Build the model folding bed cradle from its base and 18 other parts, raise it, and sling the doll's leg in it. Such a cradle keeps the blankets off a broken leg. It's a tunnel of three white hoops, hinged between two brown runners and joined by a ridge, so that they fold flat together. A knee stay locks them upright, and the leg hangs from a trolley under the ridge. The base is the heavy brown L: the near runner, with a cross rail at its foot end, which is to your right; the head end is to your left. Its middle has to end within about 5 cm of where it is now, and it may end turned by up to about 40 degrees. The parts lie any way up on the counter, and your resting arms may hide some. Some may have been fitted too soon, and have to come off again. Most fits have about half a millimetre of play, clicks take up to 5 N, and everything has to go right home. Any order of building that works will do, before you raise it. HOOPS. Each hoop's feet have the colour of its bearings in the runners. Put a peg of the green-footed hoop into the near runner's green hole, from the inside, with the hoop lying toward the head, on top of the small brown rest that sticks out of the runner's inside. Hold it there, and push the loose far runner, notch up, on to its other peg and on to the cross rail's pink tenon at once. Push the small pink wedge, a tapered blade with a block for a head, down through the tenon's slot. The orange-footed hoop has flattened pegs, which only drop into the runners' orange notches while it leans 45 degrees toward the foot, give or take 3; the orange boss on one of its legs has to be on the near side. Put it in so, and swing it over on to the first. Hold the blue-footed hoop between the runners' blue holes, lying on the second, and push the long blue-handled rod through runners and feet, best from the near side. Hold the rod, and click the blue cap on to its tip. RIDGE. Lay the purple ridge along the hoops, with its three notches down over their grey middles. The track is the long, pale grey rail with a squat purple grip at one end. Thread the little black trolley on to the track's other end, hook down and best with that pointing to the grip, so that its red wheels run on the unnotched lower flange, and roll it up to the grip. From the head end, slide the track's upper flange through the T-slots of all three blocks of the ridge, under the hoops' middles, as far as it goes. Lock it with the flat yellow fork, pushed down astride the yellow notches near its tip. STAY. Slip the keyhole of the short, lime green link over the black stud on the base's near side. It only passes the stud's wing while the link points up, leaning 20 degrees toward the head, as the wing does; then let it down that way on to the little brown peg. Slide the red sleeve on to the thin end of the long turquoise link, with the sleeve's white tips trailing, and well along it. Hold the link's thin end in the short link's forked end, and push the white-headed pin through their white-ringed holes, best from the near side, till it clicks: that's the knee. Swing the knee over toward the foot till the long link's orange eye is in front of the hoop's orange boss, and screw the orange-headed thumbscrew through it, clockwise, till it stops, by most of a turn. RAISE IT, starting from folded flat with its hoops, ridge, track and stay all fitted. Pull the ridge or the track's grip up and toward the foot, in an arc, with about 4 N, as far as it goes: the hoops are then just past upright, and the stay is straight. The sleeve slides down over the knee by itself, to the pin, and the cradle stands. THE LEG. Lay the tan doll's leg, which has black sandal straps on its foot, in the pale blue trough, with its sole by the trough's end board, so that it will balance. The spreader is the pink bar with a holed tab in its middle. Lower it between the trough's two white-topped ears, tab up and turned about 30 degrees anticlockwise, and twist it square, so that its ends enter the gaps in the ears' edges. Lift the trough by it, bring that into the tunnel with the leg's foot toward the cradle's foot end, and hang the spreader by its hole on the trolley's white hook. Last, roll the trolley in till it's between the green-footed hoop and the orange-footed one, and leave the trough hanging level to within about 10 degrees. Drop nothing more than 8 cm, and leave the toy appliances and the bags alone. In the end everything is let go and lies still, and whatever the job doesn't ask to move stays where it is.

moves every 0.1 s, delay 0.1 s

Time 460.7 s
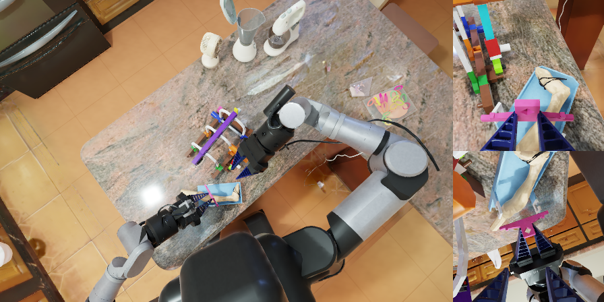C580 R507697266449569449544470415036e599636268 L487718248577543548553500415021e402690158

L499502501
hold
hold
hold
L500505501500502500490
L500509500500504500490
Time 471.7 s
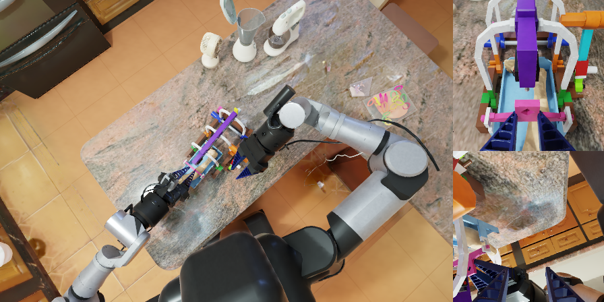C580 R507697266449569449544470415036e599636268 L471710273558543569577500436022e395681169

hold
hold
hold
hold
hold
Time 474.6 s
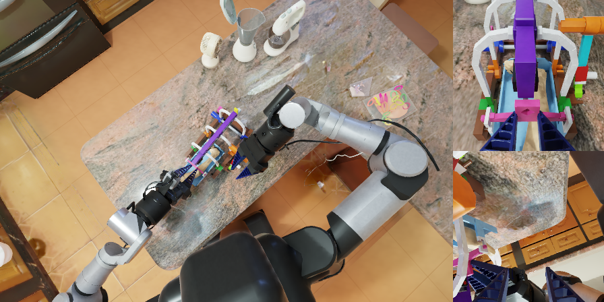C580 R507697266449569449544470415036e599636268 L473710275558542570577499436022e396683171

hold
hold
hold
hold
L499500501501500501490
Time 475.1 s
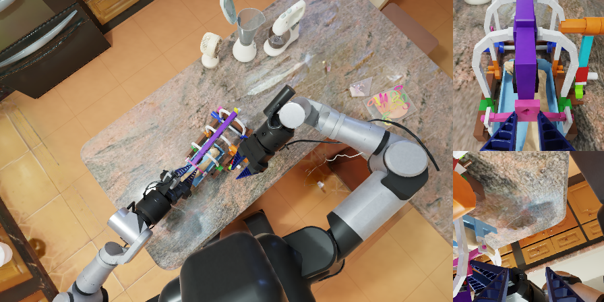C580 R507697266449569449544470415036e599636268 L473710275558542570577499436022e396683172

L499501501
hold
hold
hold
hold
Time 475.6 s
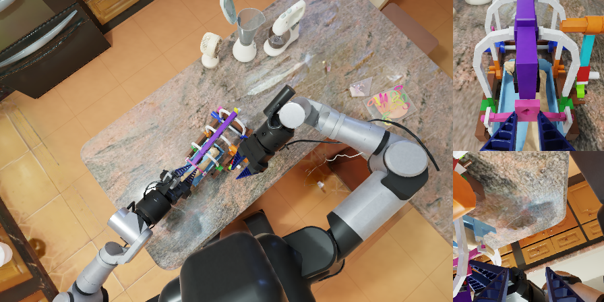C580 R507697266449569449544470415036e599636268 L473710275558542570577500436022e396683172

hold
hold
hold
L501500502
L502500503
L502500503
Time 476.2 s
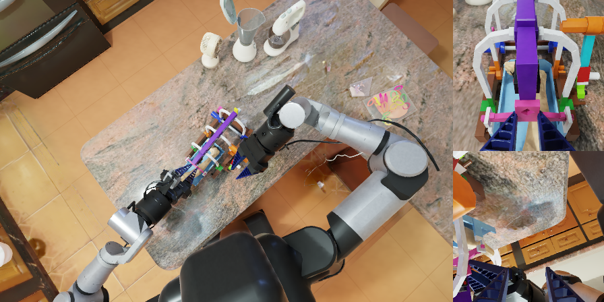C580 R507697266449569449544470415036e599636268 L473710275558542570577501436022e396683172

L502500503
L502500503
L502499503
L502499503
L502500503
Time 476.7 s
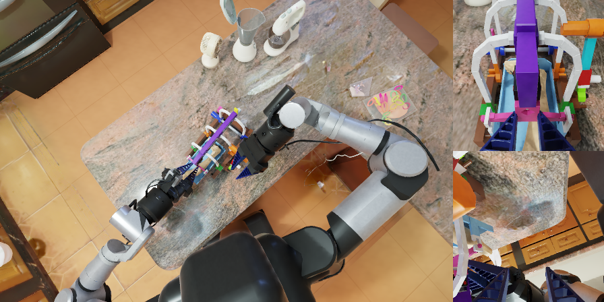C580 R507697266449569449544470415036e599636268 L474710277558542570577501436022e397684174

L502500503
L502500503
L502500503
L503500503
L504500505
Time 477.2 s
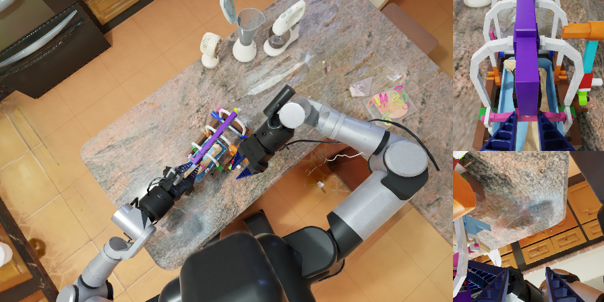C580 R507697266449569449544470415036e599636268 L475710278558542570577501436022e398686175

L504500506
L504500506
L504500505
L504500505
L504500506
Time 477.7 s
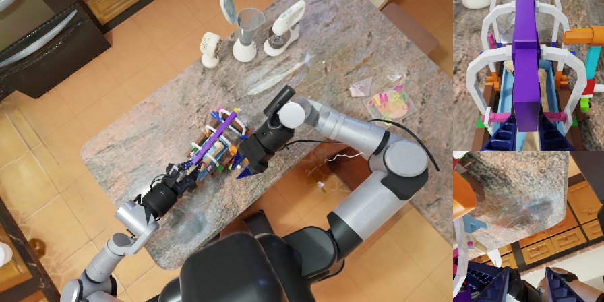C580 R507697266449569449544470415036e599636268 L478710281558542570577501436022e400688179

L503501504
L502501503
L501502501
L500502501
L500503500
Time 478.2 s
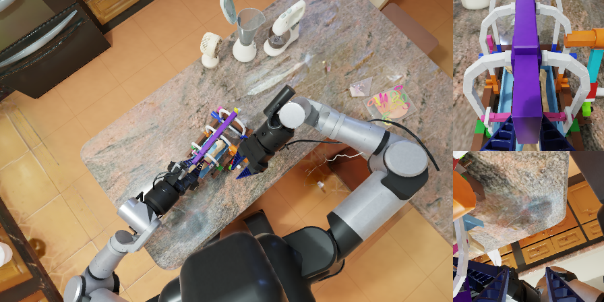C580 R507697266449569449544470415036e599636268 L479711282558542570577501436022e401689180

L500502500
L500502500
L500502500
L500503499
L500504499
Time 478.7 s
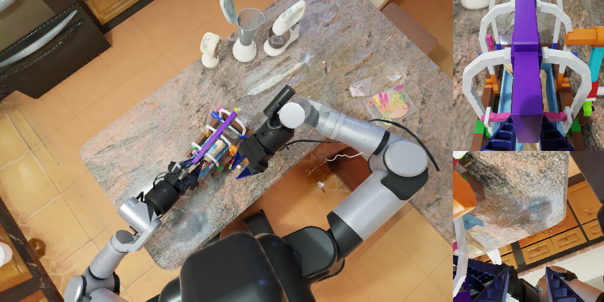C580 R507697266449569449544470415036e599636268 L479711282558541570577501436022e401689180

L499504499
L499504499
L499504499
L499504499
L499504499
L500500500500500500490
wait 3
L500500500500500500514
L500500500500500500506
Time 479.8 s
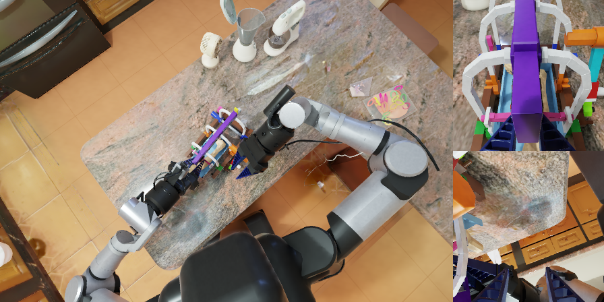C580 R507697266449569449544470415036e599636268 L479712282558541570577501436022e401689180

hold
hold
hold
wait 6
Le509512497
Le518523494
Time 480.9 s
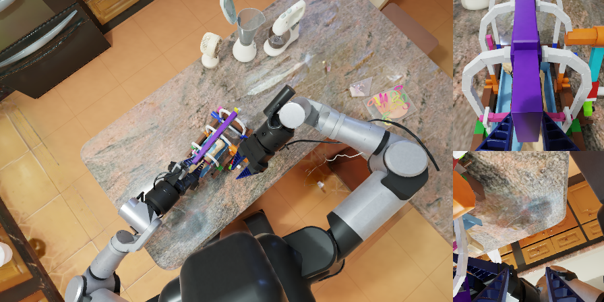C580 R507697266449569449544470415036e599636268 L479712282558541570577501436028e402690180

Le523526492
Le526527493
Le527525494
hold
L498501499
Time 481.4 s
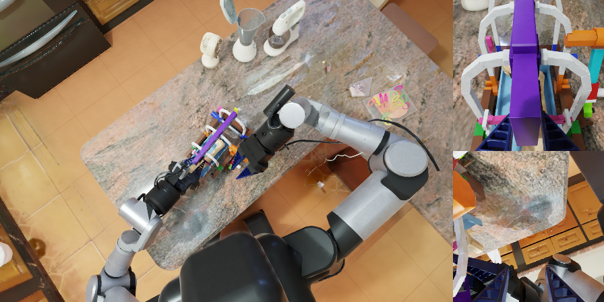C580 R507697266449569449544470415036e599636268 L479711283558541571577501436028e410699178

L499501499
hold
hold
L498500498506500495500
L498499497512500489500
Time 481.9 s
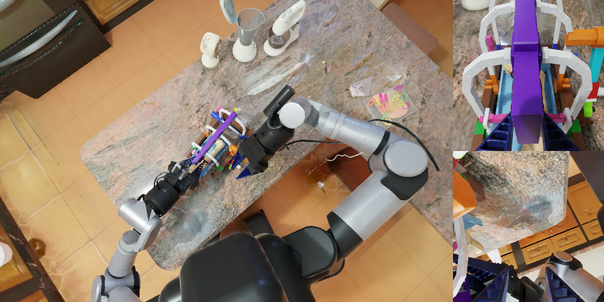C580 R507697266449569449544470415036e599636268 L479710282560536572576502435028e413701174

L494504496513499487500
L494504496513499488500
L495505497511498489485
L496505497510498490485
L498505499505499494492
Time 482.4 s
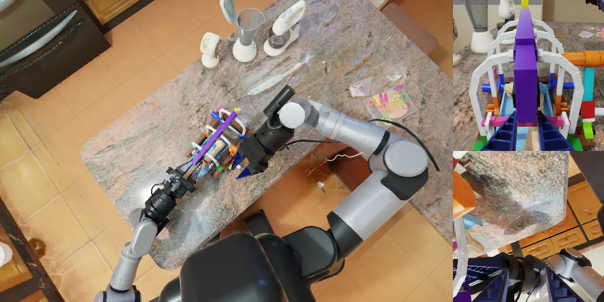C580 R507697266449569449544470415036e599636268 L478710280564504577577501436014e414703163

L498503501
L499500502
L501500502
L503500503
L504499504
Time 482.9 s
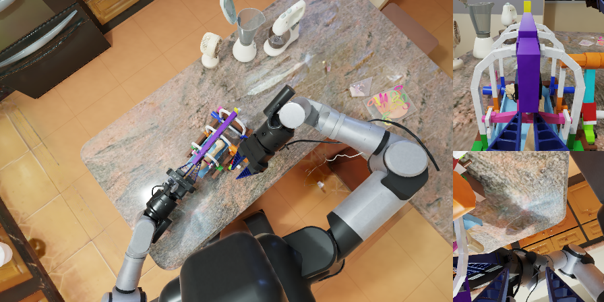C580 R507697266449569449544470415036e599636268 L477711281563503578578500437014e417705162

L506500506
L507500508
L508500509
L508500509
L508500509
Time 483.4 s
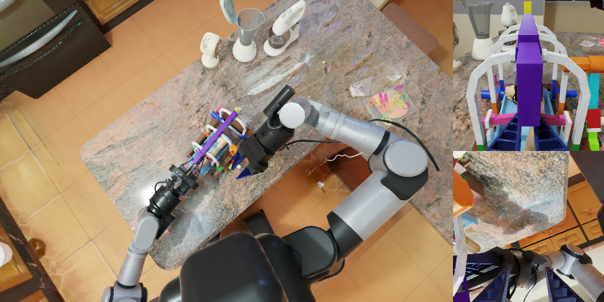C580 R507697266449569449544470415036e599636268 L480710285563503578578500437014e418706166

L508500508
L508500508
L508500508
L508500508
L507500507
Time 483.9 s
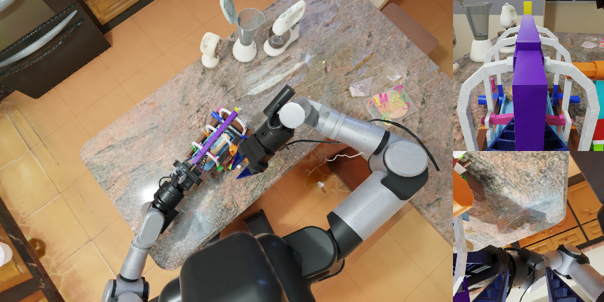C580 R507697266449569449544470415036e599636268 L483711288563503578578500437014e419706170

L506500506
L505500506
L506500506
L506500506
L504500503
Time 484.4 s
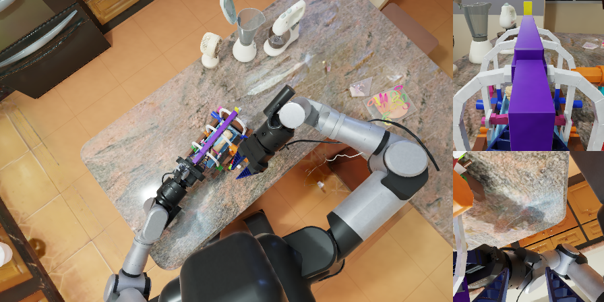C580 R507697266449569449544470415036e599636268 L486710291563502578578500437014e420707174

L502500501
hold
hold
hold
hold
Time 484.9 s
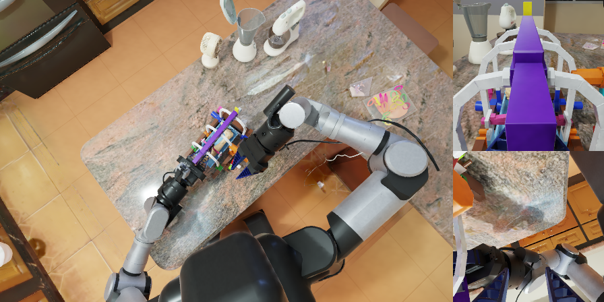C580 R507697266449569449544470415036e599636268 L486710292563502578578500437014e420707174

hold
hold
hold
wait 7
R507497499500500500514 L491500489
R514494498500500500514 L482500478
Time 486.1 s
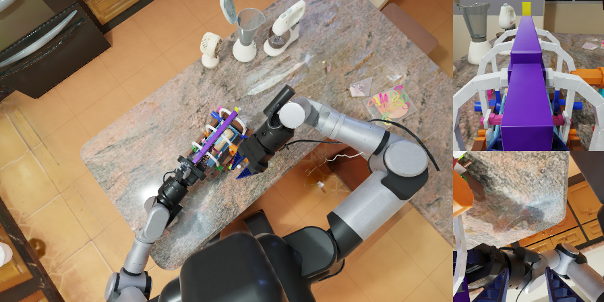C580 R507696266449569449544470415039e600635268 L486710291563502577577500437014e420707173

R518493497500500500508 L477499473
R518493496 L478498473
R518492497 L477498473
R518492497 L476499472
R517493497 L477497473497500502537
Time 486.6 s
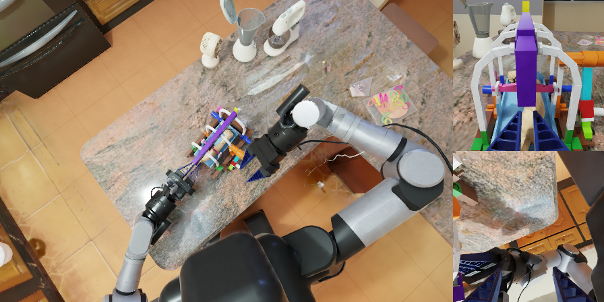C580 R516693264448569449544470415049e604631263 L475711278564502577577500436014e417704159

R515494497 L480495477495500504537
R512496498 L486493483496500505524
R506498499 L489494486496500504506
R502500499 L491494488496500504500
L492495490496500504500
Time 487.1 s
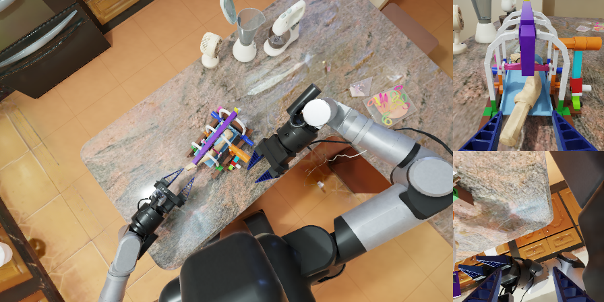C580 R521691264449569449544470415049e607628259 L467709268563513577577499437050e409695150

L494495491497500503500
L495496493498500502500
L496497494499500502500
L497497495498500502500
L497497495
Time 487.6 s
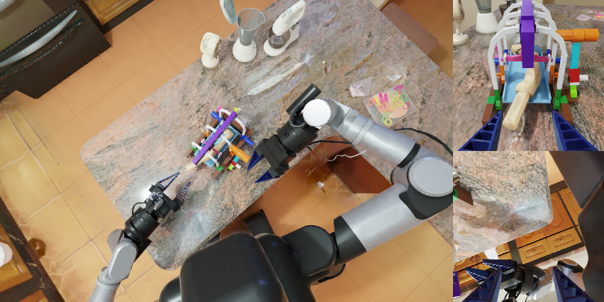C580 R521691264449569449544470415049e607628259 L464708265562520576577500437050e403688147

L497496495499500502500
L497497496
L499497498
hold
hold
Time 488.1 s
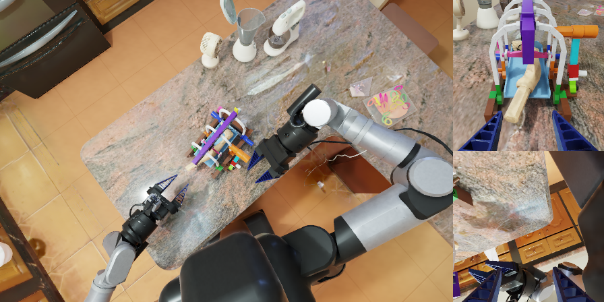C580 R521691263449569449544470415049e607628259 L463708263561523576578500437050e401685146

hold
hold
hold
hold
hold
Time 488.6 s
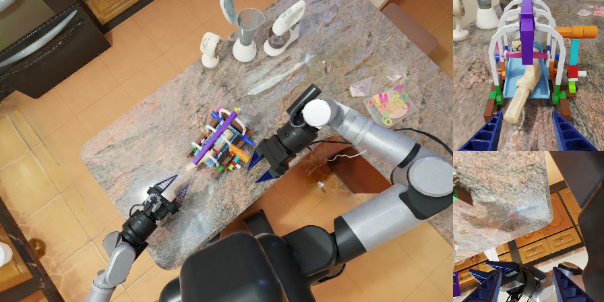C580 R521691263449569449544470415049e607628259 L463707263562523576577500437050e401685146

hold
hold
hold
hold
hold
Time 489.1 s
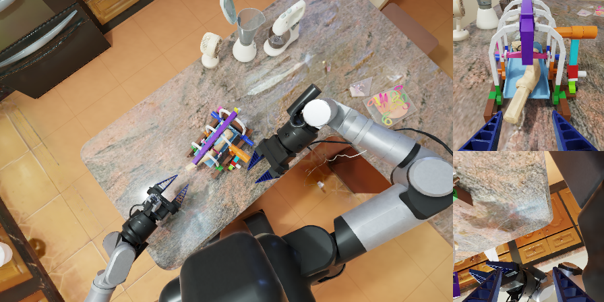C580 R521691263449569449544470415049e607628259 L463707263562522576577500437050e401684146

hold
hold
hold
hold
hold
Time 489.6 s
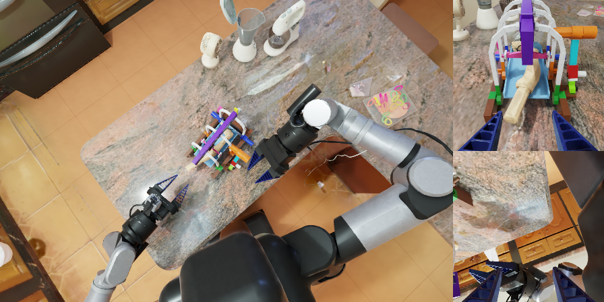C580 R521691263449569449544470415049e607628259 L463707263562522576577500437050e401684146

done
